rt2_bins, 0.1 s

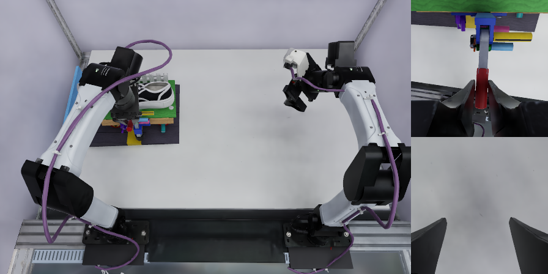R 393 -239 210, 49 56 -66, 84 -51 19, 86. L 282 253 222, 37 12 -92, 12 -99 -8, 19. Camera -181 12 955, 48 2 -88, 1 -100 -2

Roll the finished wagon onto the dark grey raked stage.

0 128 128 128 128 128 128 1 128 130 128 128 129 128 202
